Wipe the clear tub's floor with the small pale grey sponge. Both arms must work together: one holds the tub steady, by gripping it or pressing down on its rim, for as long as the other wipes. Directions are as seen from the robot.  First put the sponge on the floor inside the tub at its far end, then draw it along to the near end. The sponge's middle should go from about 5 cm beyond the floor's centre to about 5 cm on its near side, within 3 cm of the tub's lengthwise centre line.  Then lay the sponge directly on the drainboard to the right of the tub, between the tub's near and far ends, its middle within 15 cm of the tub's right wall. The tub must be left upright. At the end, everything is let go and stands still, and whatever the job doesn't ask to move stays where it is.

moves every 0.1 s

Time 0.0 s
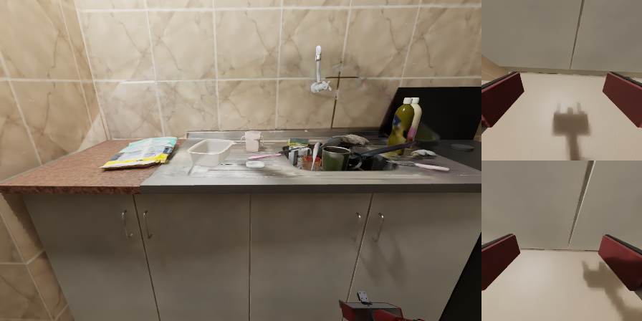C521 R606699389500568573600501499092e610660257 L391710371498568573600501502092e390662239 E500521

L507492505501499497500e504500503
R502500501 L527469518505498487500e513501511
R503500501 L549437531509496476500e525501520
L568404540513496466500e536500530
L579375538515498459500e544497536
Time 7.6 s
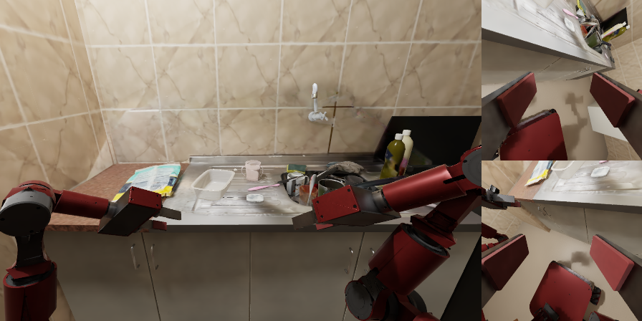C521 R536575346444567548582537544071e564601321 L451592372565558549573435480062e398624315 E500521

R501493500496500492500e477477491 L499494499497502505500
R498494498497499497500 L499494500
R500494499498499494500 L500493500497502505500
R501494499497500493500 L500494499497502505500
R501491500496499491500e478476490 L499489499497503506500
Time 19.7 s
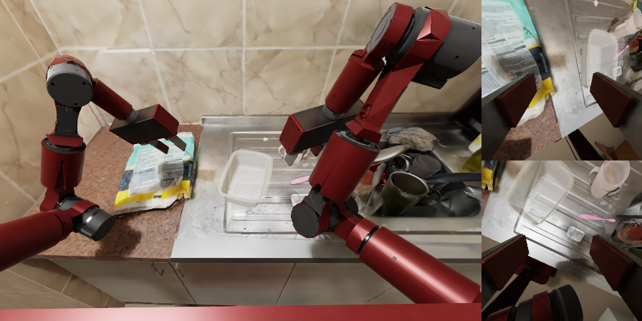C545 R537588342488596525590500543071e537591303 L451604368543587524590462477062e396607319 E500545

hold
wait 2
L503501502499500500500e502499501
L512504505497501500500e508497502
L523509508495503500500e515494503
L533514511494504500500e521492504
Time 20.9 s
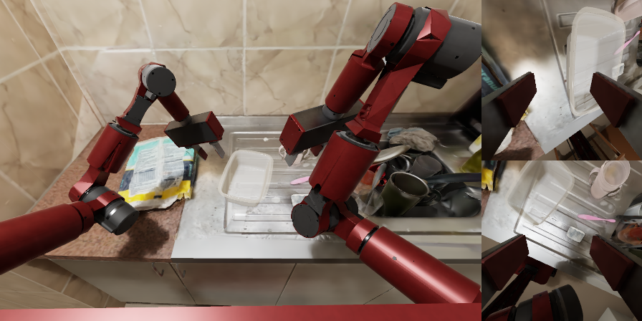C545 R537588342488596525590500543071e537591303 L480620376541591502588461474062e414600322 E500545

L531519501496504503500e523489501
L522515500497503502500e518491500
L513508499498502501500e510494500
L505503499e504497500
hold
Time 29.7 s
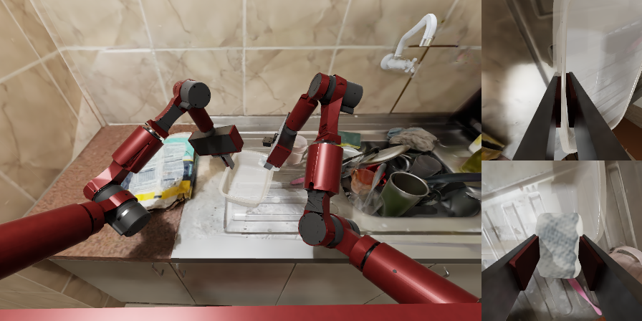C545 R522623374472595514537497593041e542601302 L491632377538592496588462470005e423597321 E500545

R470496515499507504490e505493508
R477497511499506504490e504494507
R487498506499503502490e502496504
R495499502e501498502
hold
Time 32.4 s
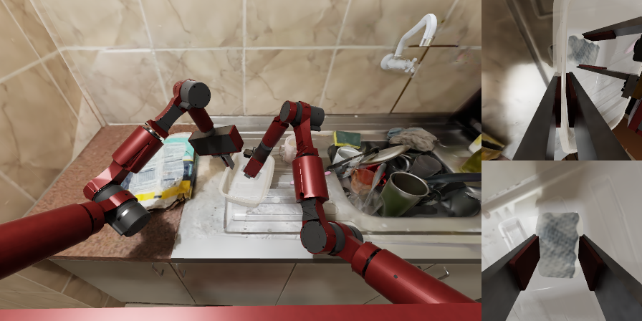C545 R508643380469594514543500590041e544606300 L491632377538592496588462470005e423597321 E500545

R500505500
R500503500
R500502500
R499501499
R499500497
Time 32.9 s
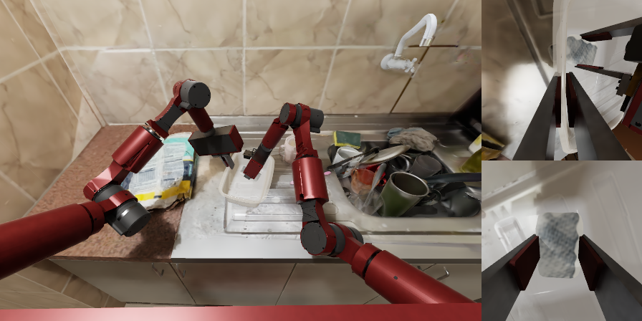C545 R508644380469594515543500590041e543607299 L491632377538592496588462470005e423597321 E500545

R498499493
R498499491
R497500488
R496500487
R496500486
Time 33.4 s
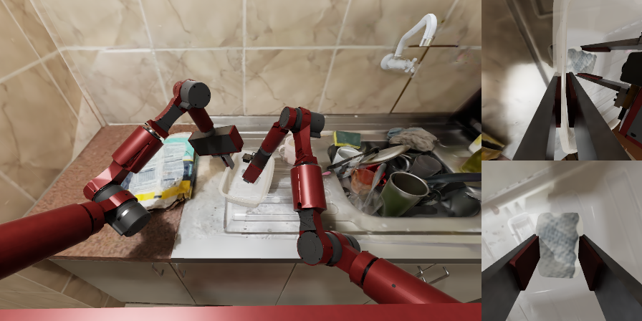C545 R507644376469594515543500590041e541609295 L491632377538592496588462470005e423597321 E500545

R495500485
R495500486
R496500486
R497500488
R496500488
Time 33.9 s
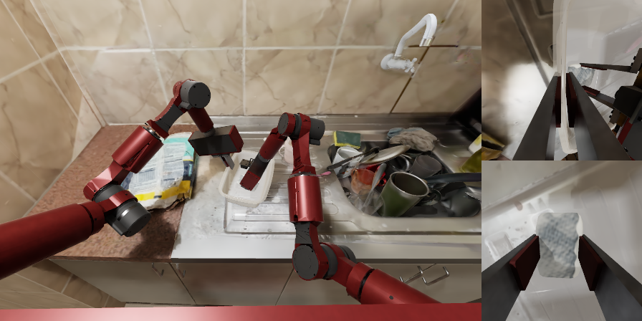C545 R505644368469594515543500590041e538613289 L491632377538592496588462470005e423597321 E500545

R496500487
R496500486
R496500486
R496500486
R496500486
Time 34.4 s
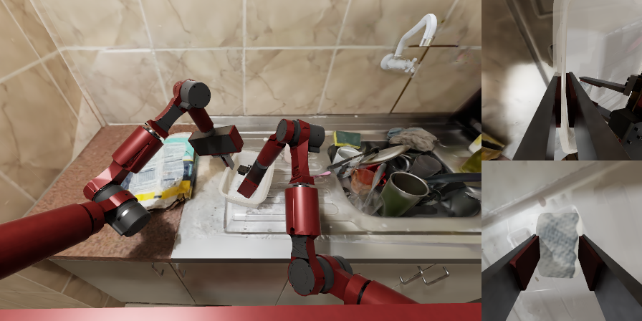C545 R503644361469594515543500590041e535615284 L491632377538592496588462470005e423597321 E500545

R496500486
R496500488
R497500490
R498500493
R499500495
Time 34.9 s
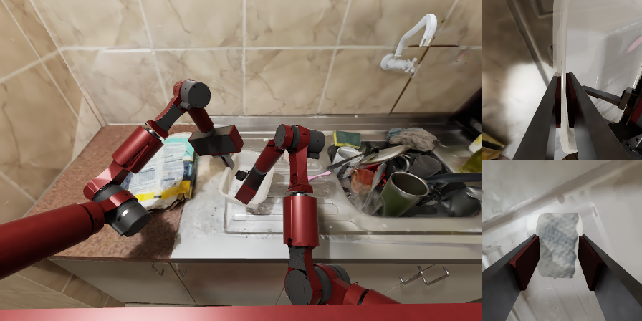C545 R501644356469594515543500590041e533616280 L491632377538592496588462470005e423597321 E500545

R500496500
R501492504
R502488503
R504487500
R504487499
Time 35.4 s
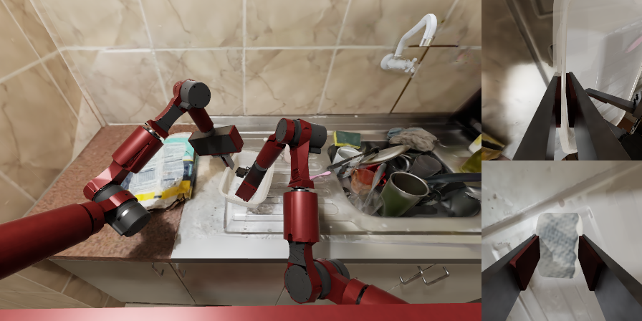C545 R502640356469594514543500590040e533614282 L491632377538592496588462470005e423597321 E500545

R503486499
R504486499
R504486499
R503489500
R503489501
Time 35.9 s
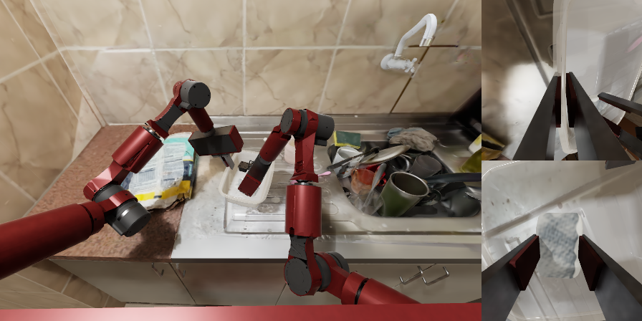C545 R504633356469594514543500590041e533612284 L491632377538592496588462470005e423597321 E500545

R504487501
R504486501
R504486500
R504486501
R505486501
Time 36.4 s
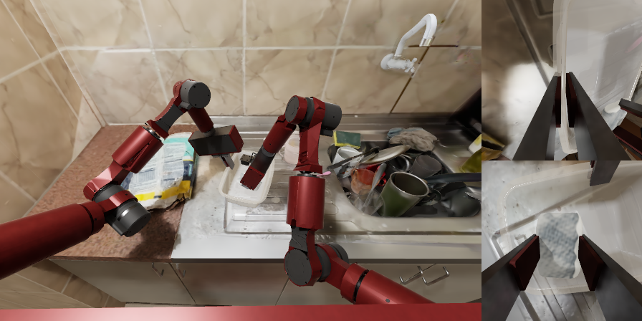C545 R506626356469594514543500590041e533609287 L491632377538592496588462470005e423597321 E500545

R504489501
R502494501
R500498500
hold
hold
R509500500e501501499
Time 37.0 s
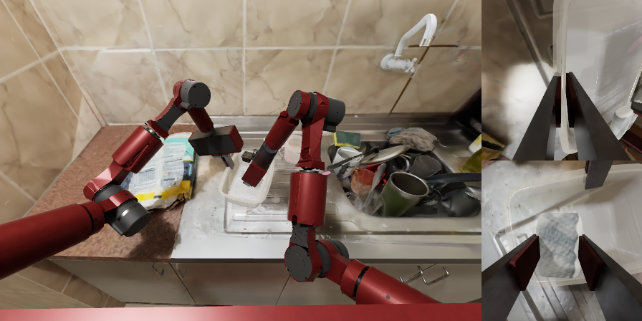C545 R506624356469594514543500590041e533608289 L491632377538592496588462470005e423597321 E500545

R532500499e503504500
R554501494501500500490e506507500
R564505489e508508500
R559507485e508507500
R537505488499502500490e505504501
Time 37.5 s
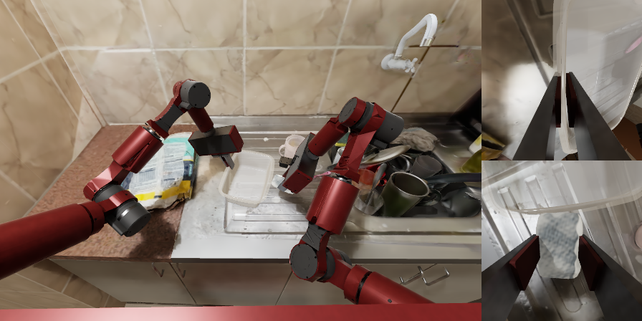C545 R534626352469594515543499590041e536611289 L491632377538592496588462470005e423597321 E500545

R514502495e502501501
R502500499
hold
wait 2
R501519501e502509492
R500555501e503527474
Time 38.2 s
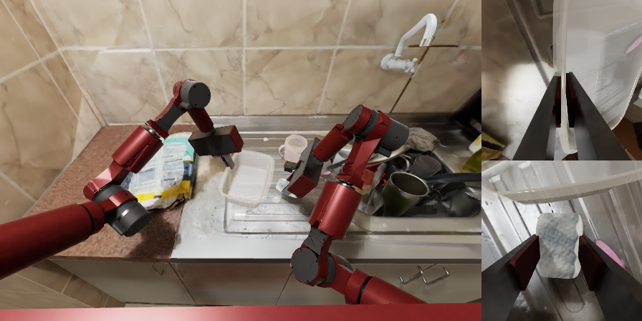C545 R536633352469594516544499590041e537614287 L491632377538592496588462470005e423597321 E500545

R500562498e504529469
R500532497e502514484
R500507498
hold
hold
hold
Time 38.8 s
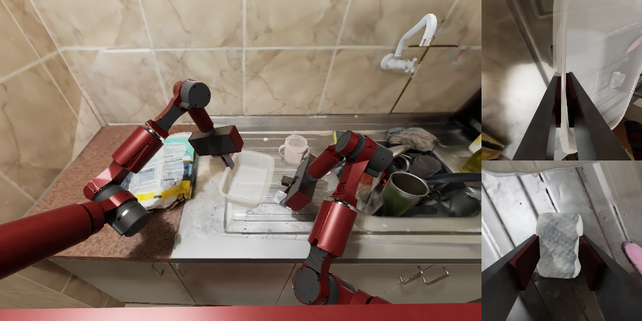C545 R536645351469594515544500590041e538620280 L491632377538592496588462470005e423597321 E500545

R500500500500500500526 L500500500500500500536
R500499500500500500526 L500500500500500500536
R500499500500500500508 L500500500500500500516
hold
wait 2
R501496500 L499496501
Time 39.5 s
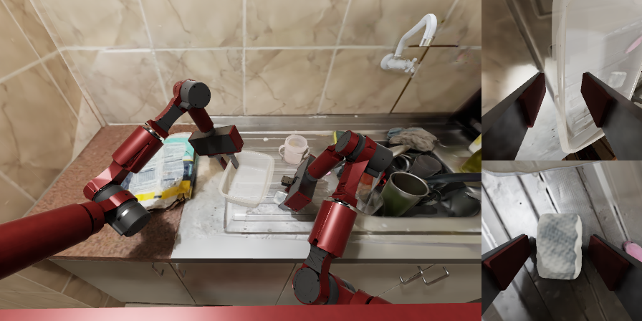C545 R536645351469594515543500590066e538620280 L491632377538592496588462470040e423597322 E500545

R503492499 L497492501
R504489498 L496489500
R504487498 L495487500
R504486498 L494487501
R504487498 L494487501
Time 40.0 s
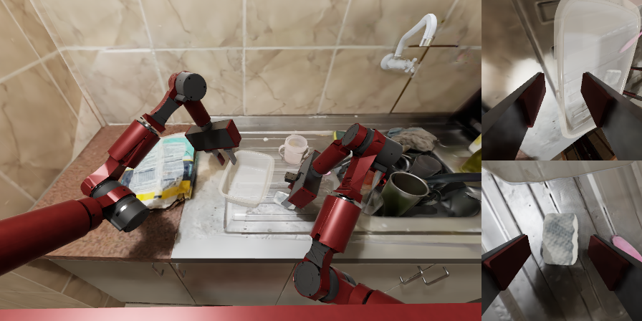C545 R538639350469594515544500590066e539619283 L489627377538592496588463470040e422595323 E500545

R505486499 L495486501
R505486499 L495486501
R504487498 L495487501
R502492499 L497492501
R501497500 L499497500
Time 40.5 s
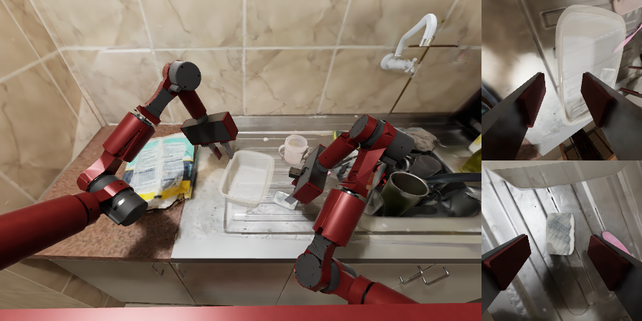C545 R540634349469594515544500590066e539617286 L487621377538592496588463470040e421592324 E500545

hold
hold
hold
hold
hold
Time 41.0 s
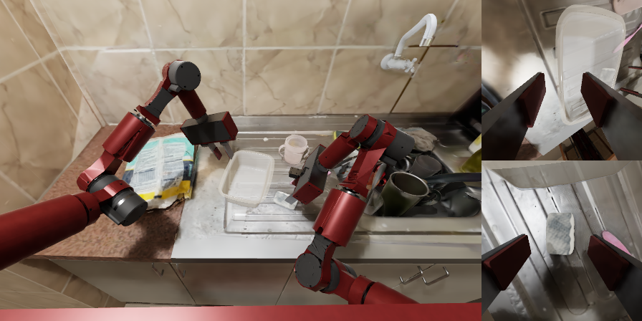C545 R540634349469594515544500590066e540617286 L487621377538592496588463470040e421592324 E500545

hold
hold
hold
hold
hold
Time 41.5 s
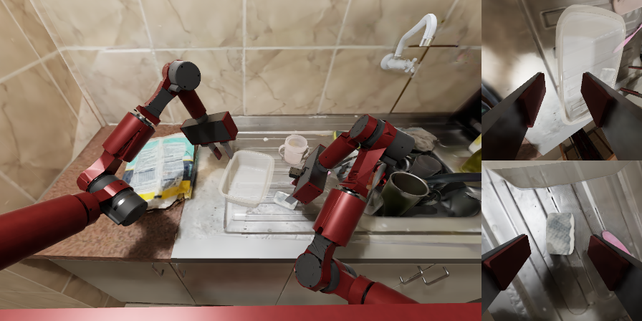C545 R540634349469594515544500590066e540617286 L487621377538592496588463470040e421592324 E500545

hold
hold
hold
hold
hold
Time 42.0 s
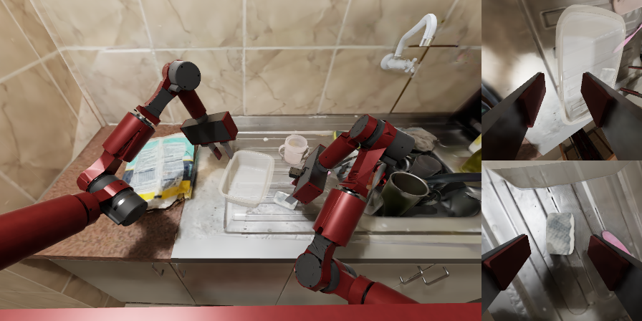C545 R540634349469594515544500590066e540617286 L487621377538592496588463470040e421592324 E500545

done
